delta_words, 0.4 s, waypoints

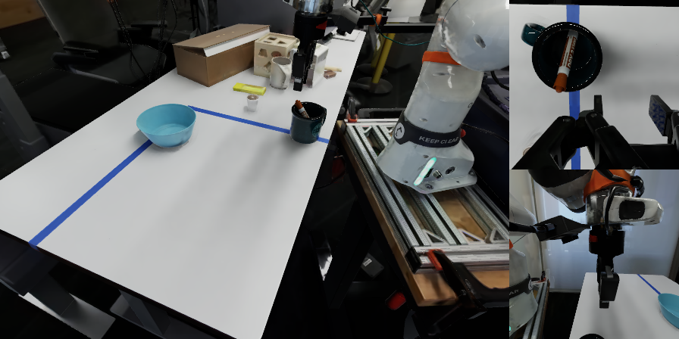R 126 319 691, -2 100 -2, -36 -3 -93, 50. Camera 521, 1 67 74, 100 -2 0

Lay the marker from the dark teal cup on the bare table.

R right 39 down 31 away 52 tipaway 1 cw 1 tipright 2 close 1
